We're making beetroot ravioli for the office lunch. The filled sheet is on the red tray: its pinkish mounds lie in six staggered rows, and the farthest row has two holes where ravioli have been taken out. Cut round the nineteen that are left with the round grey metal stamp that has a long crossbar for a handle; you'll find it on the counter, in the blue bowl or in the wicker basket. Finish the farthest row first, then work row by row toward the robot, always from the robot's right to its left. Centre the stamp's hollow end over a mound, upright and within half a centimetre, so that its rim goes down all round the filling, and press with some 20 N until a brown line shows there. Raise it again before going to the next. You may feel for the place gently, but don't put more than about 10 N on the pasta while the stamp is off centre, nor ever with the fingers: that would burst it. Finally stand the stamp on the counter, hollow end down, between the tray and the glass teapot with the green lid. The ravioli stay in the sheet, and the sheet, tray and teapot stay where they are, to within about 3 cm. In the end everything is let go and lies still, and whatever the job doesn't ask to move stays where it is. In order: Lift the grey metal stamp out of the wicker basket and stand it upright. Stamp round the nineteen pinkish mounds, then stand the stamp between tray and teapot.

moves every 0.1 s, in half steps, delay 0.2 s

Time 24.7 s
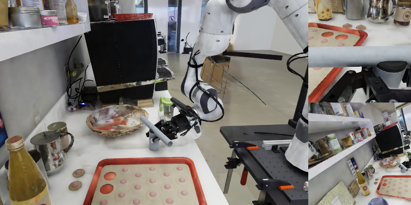C522 R496615434411526461460500592044e576483431

R502506501
R502506501
R502506501
R502506501
R502506501
R502506501501500498537
R502506501501500498537
R502506501501500498537
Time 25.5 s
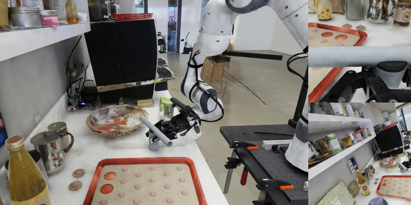C522 R496615434411525461460499592044e576483431

R503506499501500498529
R501502498501498498521
R501500498500498500512
hold
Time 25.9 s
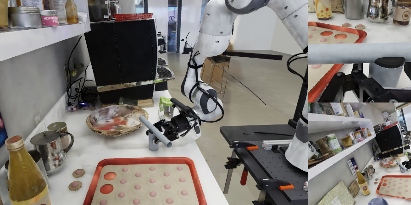C522 R496615434411526462460499592076e575484431

hold
R502500497
R502500497
R502500497
R502500497
R502500497
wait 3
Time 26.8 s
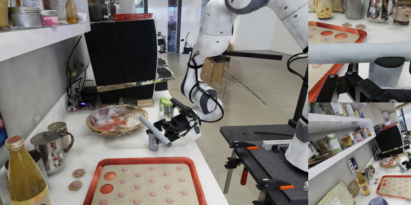C522 R496615434411526461460499592080e575484431

R514500504
R527498511
R549496524
R570492532
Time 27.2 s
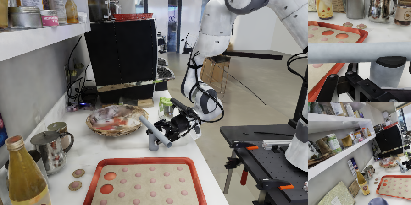C522 R497616434412526460459499591080e576484432

R580470535
R581448533
R566416523507494500500
R553388514518484498500
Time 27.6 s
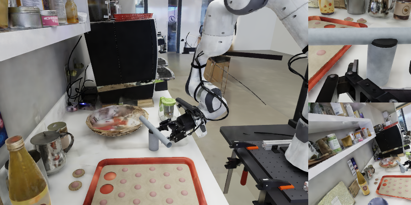C522 R506617439413528460458500591080e579482434

R534366503528476495500
R521358495533470491500
R512388486523480491500
R508422481512490493500
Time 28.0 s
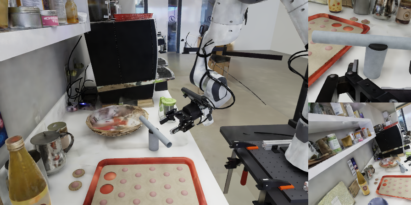C522 R512604444418534453447490584080e586473431

R512460479
R517486482
R516496487496502495500
R512494489496504495500
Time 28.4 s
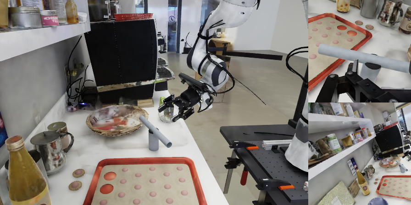C522 R512595442421538452443485581080e593465426

R507490493
R502488494
R498488499
R497490501
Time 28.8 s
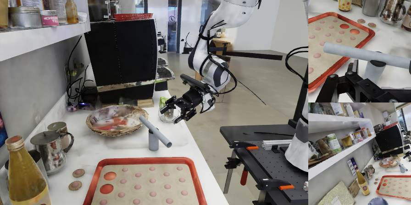C522 R514596441422540452443487581080e594464425

R499496502
hold
hold
R499504502
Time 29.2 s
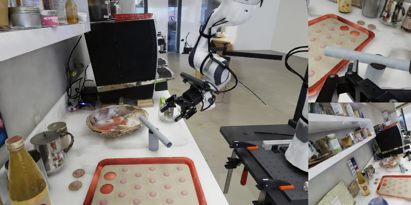C522 R514594441422539452444487582080e595463424

R496502502
R496502502
R496502502
R496502502
R497504501
R497504501
hold
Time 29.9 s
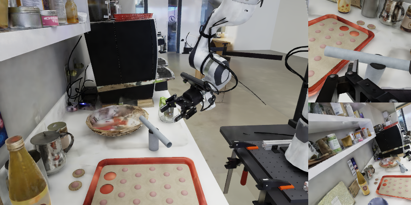C522 R513594441421539452444488582080e595463424

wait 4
R499504497502496501500e496504502
R502504489501492498500e497502501
R506506477503486495500e499500497
R512508465507476490500e503496495
R520510453508468484500e507492490
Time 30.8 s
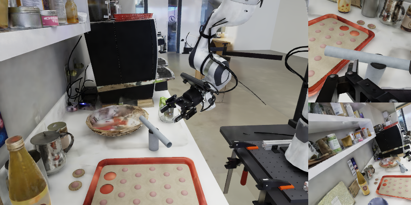C522 R514595440422540451443488581080e595463424

R526508447511460481500e512488486
R531504446514456476500e517484482
R536502450520452475500e523480477
R539498456525450473500e530476474
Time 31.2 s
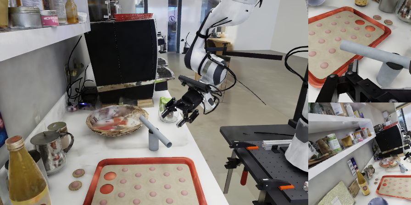C522 R517598434433547442431489571080e594463423

R540494466530448474500e532474471
R541492479537448474500e535472470
R535488495542448477500e537472470
R526484508548448479500e537472470
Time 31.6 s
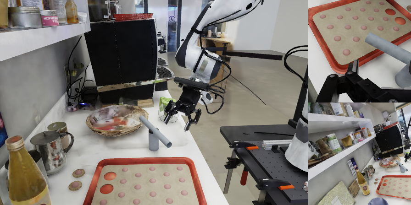C522 R523601427460565435411491545080e596461419

R515476520552448484500e539474471
R502468530554448488500e539474471
R488460535557450495500e539476471
R475452541557452497500e539478471
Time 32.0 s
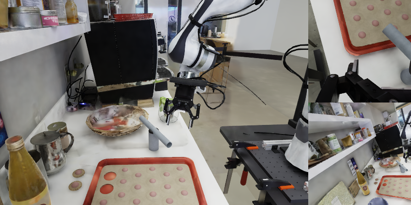C522 R525600428482581444402491520080e599458416

R463444540557456505500e539478474
R454438536555458508500e538480475
R446432531553460511500e537482477
R443428524549462514500e536484479
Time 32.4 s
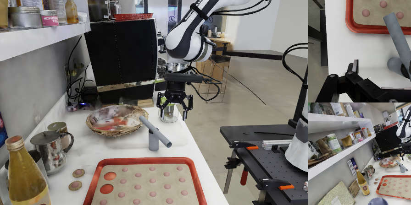C522 R519593434493595471401489488080e604455411

R443428517544466513500e534486482
R447430510539470514500e532486485
R454436508534474513500e529488486
R464444507528478512500e527490489
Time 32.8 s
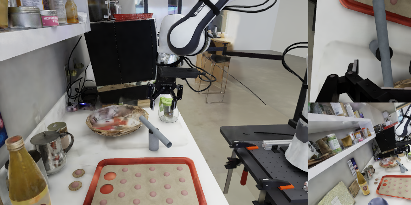C522 R509585436489599491406487469080e607454409

R475454505522482507500e522492493
R487468505514488504500e518494495
R497480508509494501500e514496497
R507490512506498499500
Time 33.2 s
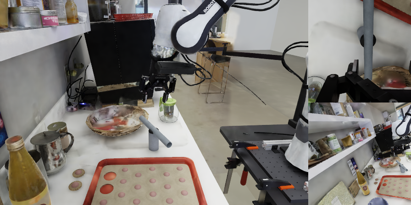C522 R502577436482598502411485456080e609453407

R512494515
R512494515
R512494515
R511494512
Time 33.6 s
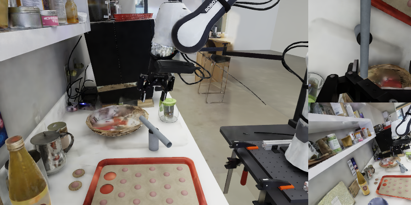C522 R501576435481598503413485454080e610452407

R510496507
R509498501
R508500498
R508500496
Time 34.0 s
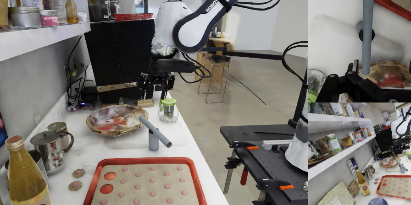C522 R501575437481598505412485454080e610452407

R507500497
R504500498
hold
hold
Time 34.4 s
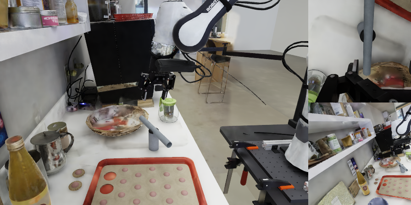C522 R502575437482598505412486454080e611452407

hold
R497526493501500503500
R492550487498498506500
R491582489497498501500
R489606495496498495500
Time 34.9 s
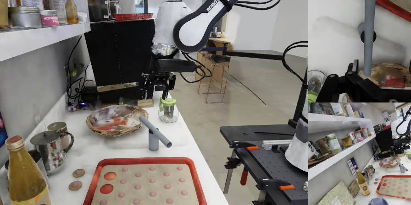C522 R503576436482598505412486454080e609453407

R484620502495500489500
R479624505495500487500
R473620508496500488500
R467614509496500488500
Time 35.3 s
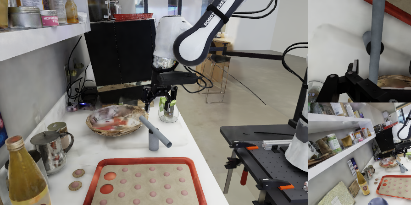C522 R505589435487599503412490454080e604455408

R466604511497500491500
R466596511497500491500
R469582510497500493500
R470570509496500495500
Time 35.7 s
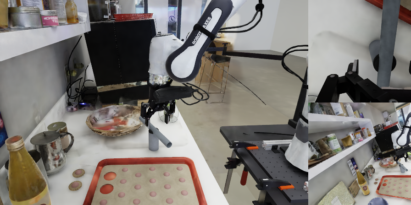C522 R505605435496600501412497454080e592462411

R473556508
R474546507497500498500
R477536506
R478528504
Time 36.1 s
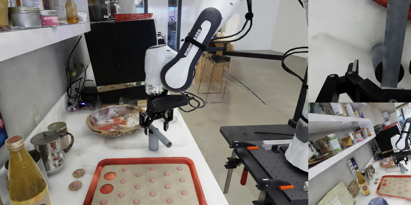C522 R505612436500600501411500454080e585466413

R479522503
R480518501
R482516502
R482514502
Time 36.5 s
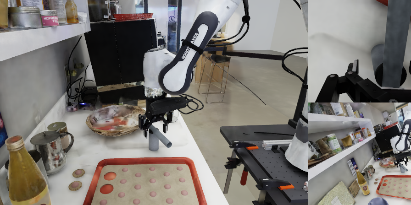C522 R504614436501600500411501454080e584468413

R482514502
R484514502
R489512502
R492508502
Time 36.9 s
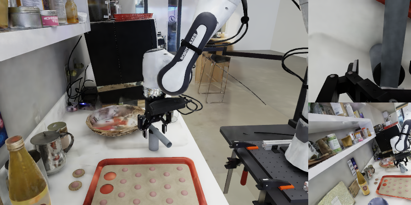C522 R503615436500600500411500454080e583468414

R496502502
hold
hold
R502496501
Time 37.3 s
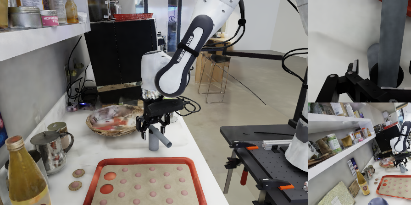C522 R502616436500600499411500454080e581470414

R503496499
R503496499
R503498499
R504498501
R504498501
R506498499
R506498499
R506498499
R506498499
R504498498
R503496499
R503496499
hold
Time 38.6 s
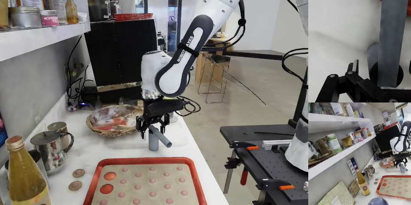C522 R502616436500600499411499454080e581470414

hold
hold
hold
hold
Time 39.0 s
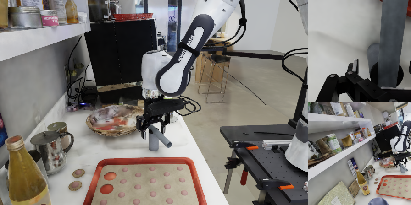C522 R502616436500600499411499454080e582469414

hold
R500502500501500498460
R500502500501500498460
R500502500501500498460
R500502500501500498460
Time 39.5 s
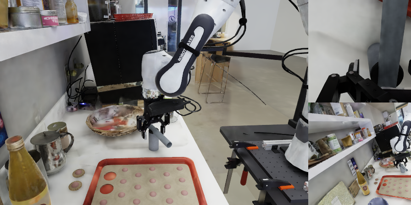C522 R502616436500600499411499454069e582469414

R500502500501500498460
R500502500501500498460
R500502500501500498460
R500502500501500498460
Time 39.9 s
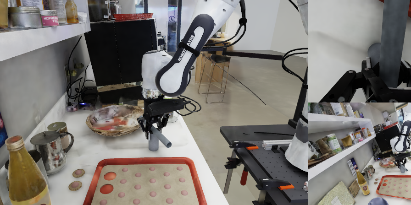C522 R502616436500600499411499454044e582469414

R500502500501500498460
hold
hold
hold
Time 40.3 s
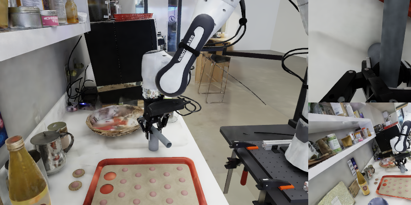C522 R502616436500600499412499453044e582469414

hold
R499492502
R499482502501502503490
R499456502501502506490
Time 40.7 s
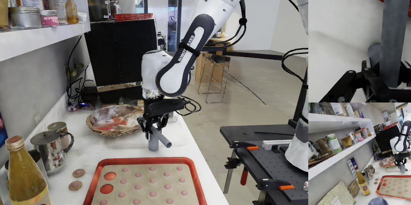C522 R502616436500600500412500453044e582469413

R499430502502502508490
R494404494502488508490
R494386484503476507490
R484394456501462506490
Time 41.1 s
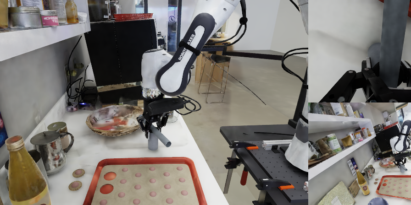C522 R501614436499600500412499453044e583468413

R474410427499452504490
R464440406499446504490
R457462396499444502490
R449476396499444502490
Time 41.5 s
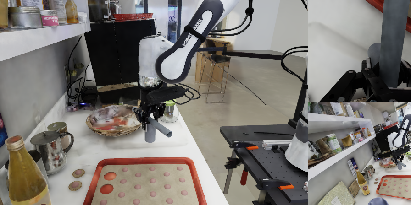C522 R498601428498600501422499437044e588463410

R442482400499442502490
R434484405499442504490
R430488407498442503490
R428490406499444502490
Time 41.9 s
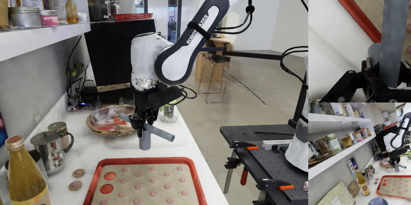C522 R493600412498600501442500418044e587464406

R427490405499444502490
R423490403499444502490
R423490400499442502490
R423490400499442502490
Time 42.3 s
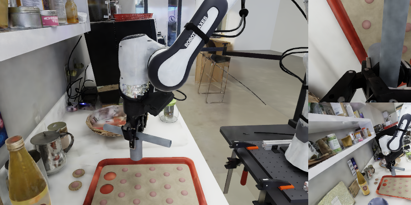C522 R487600399499600501463500407044e583466404

R423490400498442503490
R421492399496446502490
R421492399496450502490
R423500403496464502490
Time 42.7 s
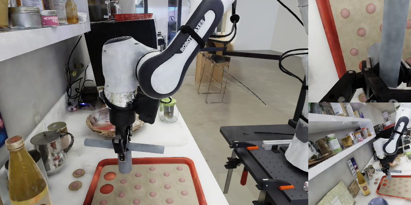C522 R479600383499600501490501401044e578471400

R426510406496478502490
R439522430496488502490
R447530450496492502490
R460520473
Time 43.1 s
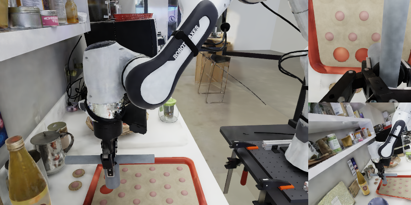C522 R471603368499600501507501400044e571478396

R466506489
R472490495
R473482497
R476478496
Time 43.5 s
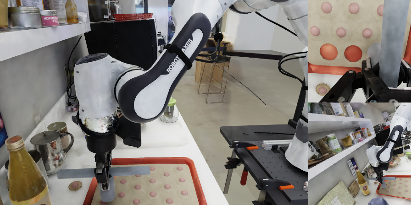C522 R469608365500600501508501400044e568482394

R478480497
R483484496
R491490496
R497496498
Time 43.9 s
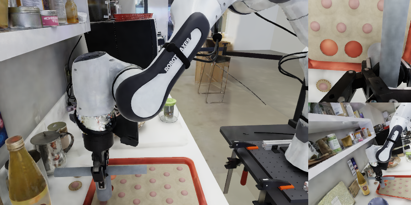C522 R467606365498600500508501400044e568483394

hold
hold
hold
hold
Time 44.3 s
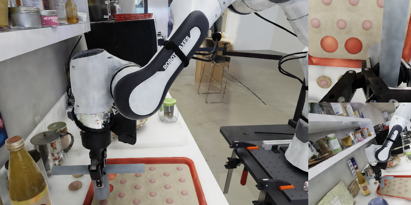C522 R466605365498600500508500400044e568483394

hold
hold
hold
hold
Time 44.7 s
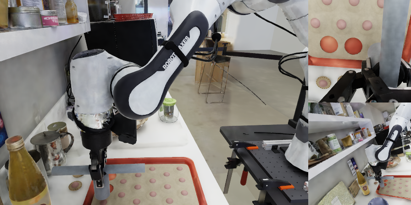C522 R466606365498600500509500400044e567483395

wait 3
R500504500500502500490
R498508499502504501490
R498516499
R498524496501506498490
R496532495501506498490
R493536496501506498490
R493528496501506498490
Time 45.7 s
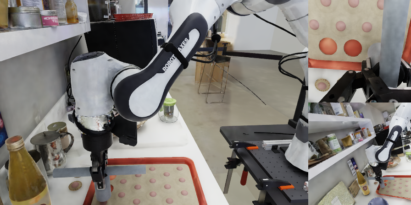C522 R467608365499600500509500400044e567484395

R491516496502506501490
R491506496502506501490
R492500497503506502490
R492502497502506501490
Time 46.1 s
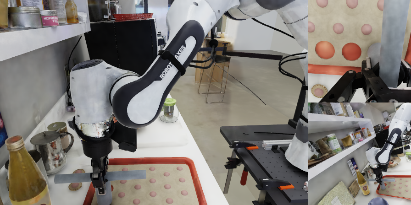C522 R467612364501600499508499400044e565486395

R495506497
R497510498
R497512498
R497508498
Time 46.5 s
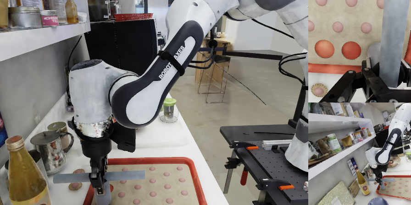C522 R466612364500600499508499400044e565487395

R497506498
R496502499
R496502499
R496502499
